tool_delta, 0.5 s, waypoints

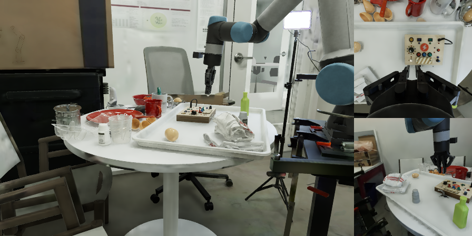R 141 168 1149, -9 100 3, 29 0 96, 18. Camera 320, 0 25 97, 100 -1 0

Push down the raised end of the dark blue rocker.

R592534577501489500482
